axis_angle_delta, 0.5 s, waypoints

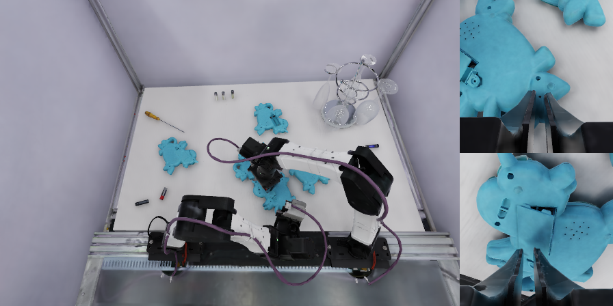R 191 -16 58, 9 9 -99, 58 -81 -2, 10. L 118 -90 44, 91 -29 -30, -31 -95 -1, 8. Camera -152 50 934, 48 8 -87, 4 -100 -6

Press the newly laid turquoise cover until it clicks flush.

right position: -0.7 -1.2 -4.4; rotation: -0.86 0.51 0.01 6.3; gripper: 0.9
left position: -0.3 0.9 -2.5; rotation: 0.91 0.31 -0.27 5.6; gripper: 0.8
